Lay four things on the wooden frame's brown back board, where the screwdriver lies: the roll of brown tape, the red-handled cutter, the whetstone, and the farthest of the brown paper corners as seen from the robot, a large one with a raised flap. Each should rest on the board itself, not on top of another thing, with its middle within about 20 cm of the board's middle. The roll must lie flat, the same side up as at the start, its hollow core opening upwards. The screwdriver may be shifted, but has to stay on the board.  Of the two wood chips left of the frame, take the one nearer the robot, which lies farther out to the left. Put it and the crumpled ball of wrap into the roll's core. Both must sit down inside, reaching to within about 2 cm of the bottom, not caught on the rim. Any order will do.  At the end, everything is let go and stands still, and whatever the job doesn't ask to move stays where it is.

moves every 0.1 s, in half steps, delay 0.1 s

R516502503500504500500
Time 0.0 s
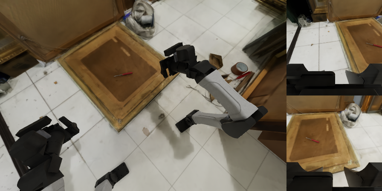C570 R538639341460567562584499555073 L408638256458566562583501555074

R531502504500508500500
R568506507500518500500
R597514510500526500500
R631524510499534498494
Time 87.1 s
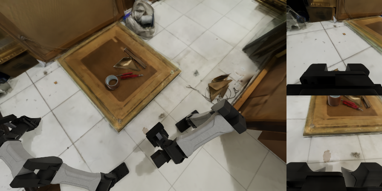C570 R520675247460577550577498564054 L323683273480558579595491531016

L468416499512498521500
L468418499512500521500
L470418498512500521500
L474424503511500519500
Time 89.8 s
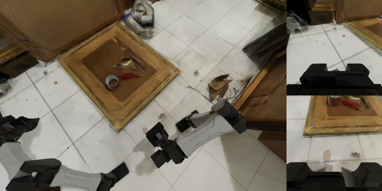C570 R520675247460577550577498564054 L328683272481558579595490531016

L623392583501508521500
L631392587502508523500
L633406580501506521500
L631428570499502515500
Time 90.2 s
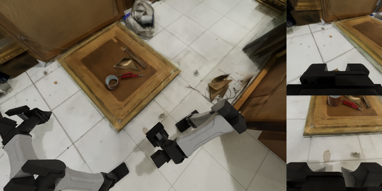C570 R520675247460577550577498564054 L349673284485559579597493523016

L632446561498498511500
L634456560497498510500
L637456561497498510500
L638454563497498510500
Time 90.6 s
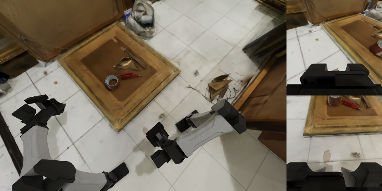C570 R520675247460577550577498564054 L374669295489562578598495518016

L637454561497498510500
L637460557498498507500
L640466554496496506500
L641474549495496504500
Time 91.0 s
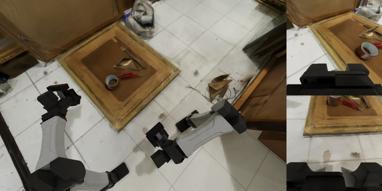C570 R520675247460577550577498564054 L398666308492564576599497513016

L642478547493496505500
L629476545495496504500
L614472546498494505500
L594482543497494503500
